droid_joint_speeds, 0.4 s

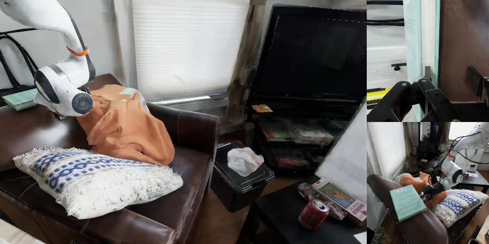R joints 4 36 21 -126 118 128 100, 492 405 507, 24 92 -31, -4 -31 -95, 51. Camera 35 -389 861, 81 29 -50, 37 -93 5

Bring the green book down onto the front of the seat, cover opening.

[-0.01, -0.07, 0.02, -0.03, 0.00, 0.01, 0.04, 0.42]
